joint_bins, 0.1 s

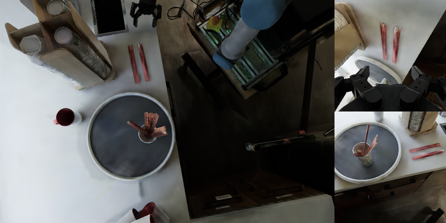R joints -252 -89 111 -93 -49 25, 406 -293 160, 55 44 -71, -83 35 -42, 85. Camera 620 182 1095, -6 -8 -99, -81 59 0

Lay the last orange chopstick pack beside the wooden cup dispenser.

done
